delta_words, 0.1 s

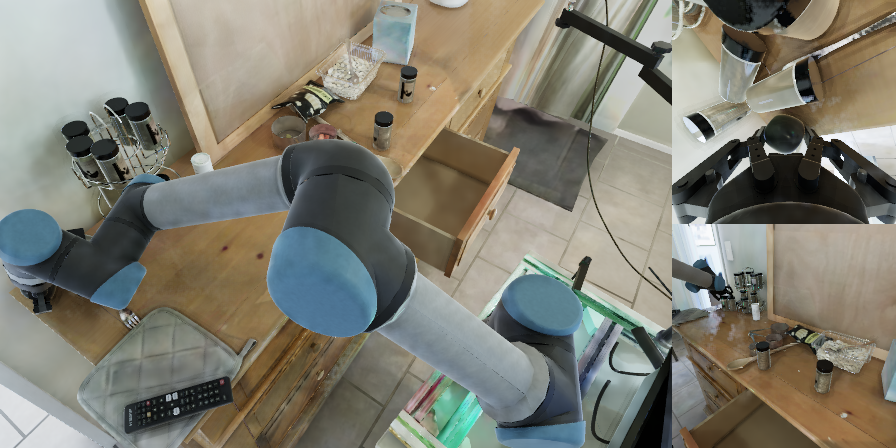R -553 732 437, -48 85 24, 31 42 -85, 57. Camera 1054, 0 78 62, 100 0 0

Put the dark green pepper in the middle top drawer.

R left 3 up 30 near 3 tipleft 1 close 40
